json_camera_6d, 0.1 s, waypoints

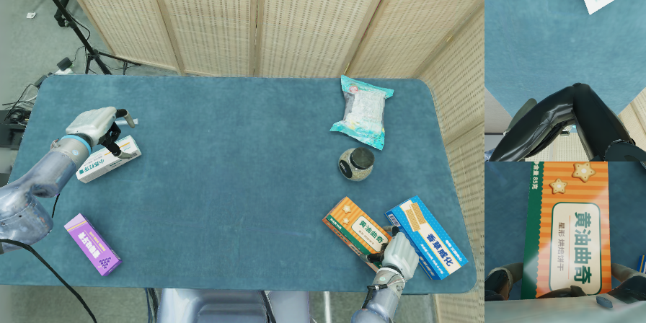R 359 223 779, -32 1 95, 71 -67 25, 88, tips -11 80 128, -25 157 134, -25 77 86, -40 78 73, -56 70 69. L -277 -54 691, 50 30 81, -1 -94 35, 71, tips 10 79 127, 26 140 143, 32 71 98, 44 75 81, 57 70 67. Camera 850, 0 -35 -94
{"right": {"position": [0.359, 0.223, 0.779], "rotation": [-0.632, -0.747, -0.207, 0.705, -0.665, 0.245], "gripper": 0.088, "thumb": [-0.011, 0.080, 0.128], "index": [-0.025, 0.157, 0.134], "middle": [-0.025, 0.077, 0.086], "ring": [-0.040, 0.078, 0.073], "little": [-0.056, 0.070, 0.069]}, "left": {"position": [-0.277, -0.054, 0.691], "rotation": [-0.867, 0.182, 0.463, -0.009, -0.936, 0.351], "gripper": 0.071, "thumb": [0.010, 0.079, 0.127], "index": [0.026, 0.140, 0.143], "middle": [0.032, 0.071, 0.098], "ring": [0.044, 0.075, 0.081], "little": [0.057, 0.070, 0.067]}}

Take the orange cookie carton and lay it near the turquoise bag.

{"right": {"position": [0.358, 0.226, 0.783], "rotation": [-0.631, -0.748, -0.205, 0.704, -0.664, 0.253], "gripper": 0.043, "thumb": [-0.011, 0.080, 0.128], "index": [-0.025, 0.157, 0.134], "middle": [-0.025, 0.077, 0.086], "ring": [-0.040, 0.078, 0.073], "little": [-0.056, 0.070, 0.069]}, "left": {"position": [-0.277, -0.053, 0.690], "rotation": [-0.868, 0.180, 0.463, -0.007, -0.936, 0.351], "gripper": 0.079, "thumb": [0.010, 0.079, 0.127], "index": [0.026, 0.140, 0.143], "middle": [0.032, 0.071, 0.098], "ring": [0.044, 0.075, 0.081], "little": [0.057, 0.070, 0.067]}}
